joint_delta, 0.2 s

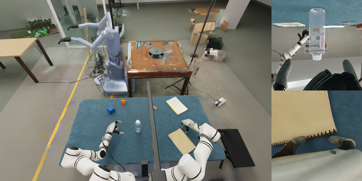R joints 47 -72 -14 -55 -98 29 46, 409 -432 25, -34 15 -93, 94 16 -31, 51, tips 4 93 129, -4 138 140, -16 84 83, -30 82 72, -46 85 63. L joints -32 -81 -13 -100 54 59 -5, 425 159 136, 20 -95 -24, 98 21 0, 92, tips 25 70 142, 32 150 143, 36 81 84, 45 81 68, 59 83 57. Camera -127 42 1236, 67 -3 -74, -7 -100 -3

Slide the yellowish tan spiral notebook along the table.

R497492498510498502503507t500500500 L500500500500500500500506t500500500i500500500
